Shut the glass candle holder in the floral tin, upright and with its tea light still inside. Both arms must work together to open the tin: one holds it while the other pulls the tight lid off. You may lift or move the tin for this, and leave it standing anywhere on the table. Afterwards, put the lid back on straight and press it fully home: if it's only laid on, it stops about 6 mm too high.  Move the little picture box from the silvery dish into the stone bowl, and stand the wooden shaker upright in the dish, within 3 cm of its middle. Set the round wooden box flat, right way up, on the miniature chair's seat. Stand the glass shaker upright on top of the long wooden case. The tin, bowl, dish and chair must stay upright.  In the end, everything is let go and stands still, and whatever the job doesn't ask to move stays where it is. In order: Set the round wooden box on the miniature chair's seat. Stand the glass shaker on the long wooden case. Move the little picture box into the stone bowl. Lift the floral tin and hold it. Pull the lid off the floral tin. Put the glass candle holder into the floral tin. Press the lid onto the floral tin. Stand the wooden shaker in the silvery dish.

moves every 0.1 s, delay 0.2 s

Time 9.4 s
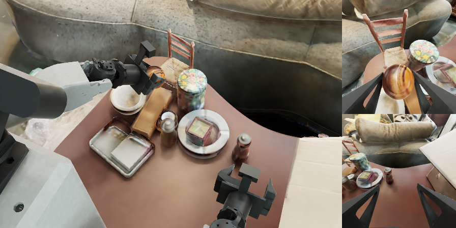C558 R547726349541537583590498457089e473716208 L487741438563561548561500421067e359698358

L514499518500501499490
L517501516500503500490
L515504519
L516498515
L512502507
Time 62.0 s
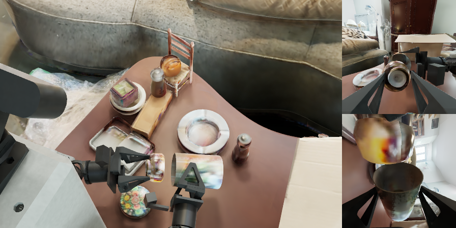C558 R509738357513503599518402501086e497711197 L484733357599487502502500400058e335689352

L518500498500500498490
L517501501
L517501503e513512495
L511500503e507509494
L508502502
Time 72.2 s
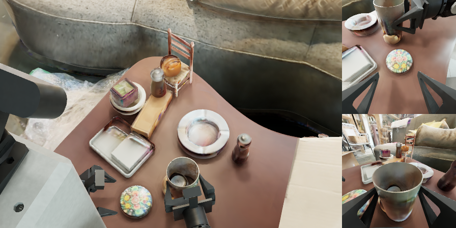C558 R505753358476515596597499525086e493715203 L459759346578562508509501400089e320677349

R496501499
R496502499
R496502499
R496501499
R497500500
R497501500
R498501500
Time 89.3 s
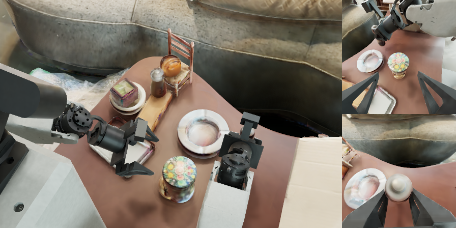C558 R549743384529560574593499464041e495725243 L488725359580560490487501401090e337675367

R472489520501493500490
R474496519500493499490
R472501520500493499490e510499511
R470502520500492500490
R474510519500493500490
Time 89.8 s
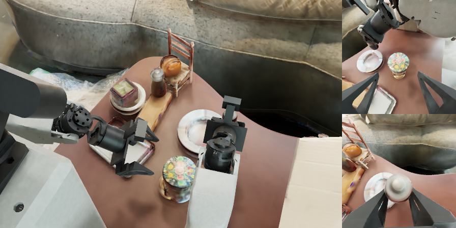C558 R535737394520559578597500475041e497725248 L488725359580560490487501401090e337675367

R478516517500494500490
R483515513499495500490
R487517508499497500490
R494518505
R496518504500499500490
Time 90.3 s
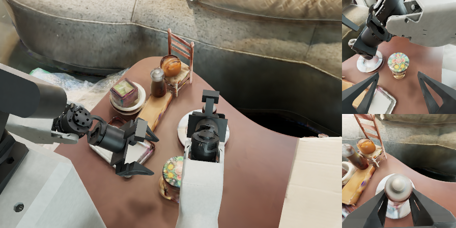C558 R523743402512560579599500485041e499725252 L488725359580560490487501401090e337675367

R496513502e505499500
R496511501
R497510501
R500509501
R500509500
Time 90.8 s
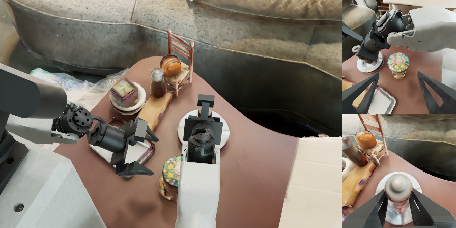C558 R521750403510560580599501487041e500725252 L488725359580560490487501401090e337675367

R500507500
R499507500
R499508500
R499508500
R499505500500499500539
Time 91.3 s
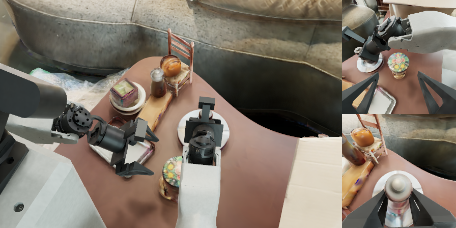C558 R522753403511559580599501487041e500725252 L488725359580560490487501401090e337675367

R498503500500499500539
R499503499499500499535
R498503500499500500514
R497502500
R497502500
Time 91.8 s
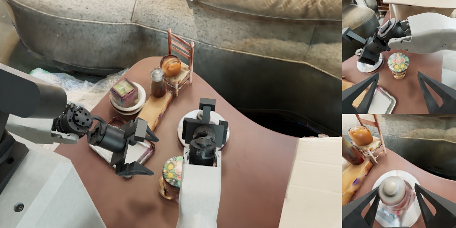C558 R523754403511559580599500486078e500725252 L488725359580560490487501401090e337675367

R498502500
R498501500
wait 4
R500492493
R499483486
R497470477
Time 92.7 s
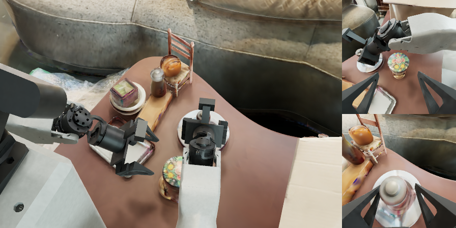C558 R522754403511560580599500487079e500725251 L488725359580560490487501401090e337675367

R498466469
R499465467
R498464469
R498472477
R499480482e507498485
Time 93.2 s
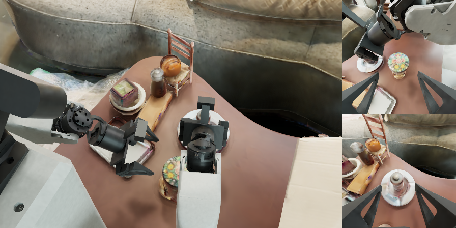C558 R520737392510559580599500487079e500725244 L488725359580560490487501401090e337675367

R500491490e508498491
R502500495
R500503498
R499503498
R499503498
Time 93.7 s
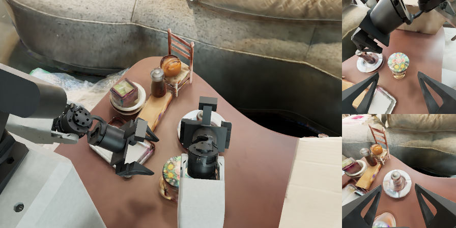C558 R521728387511558581599500487079e502724239 L488725359580560490487501401090e337675367

R499502498
R499502499
hold
hold
hold
hold
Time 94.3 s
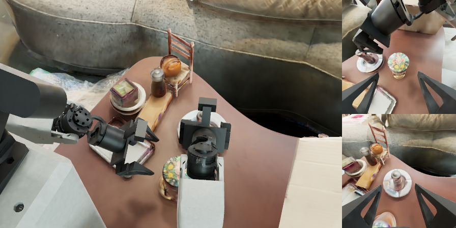C558 R520729387511559580599500487079e502724239 L488725359580560490487501401090e337675367

hold
hold
hold
hold
hold
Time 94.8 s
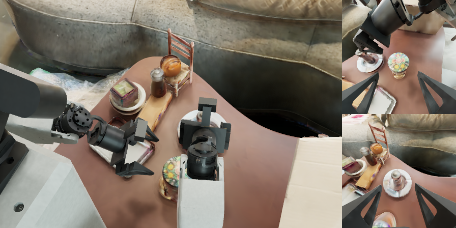C558 R520729387511559580599500487079e502724239 L488725359580560490487501401090e337675367

hold
hold
hold
hold
hold
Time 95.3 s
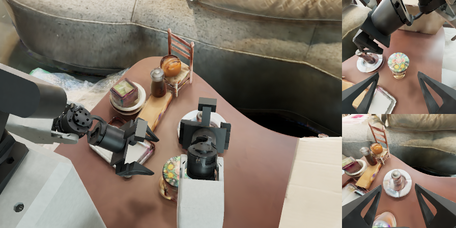C558 R520729387511559580599500487079e502724239 L488725359580560490487501401090e337675367

done
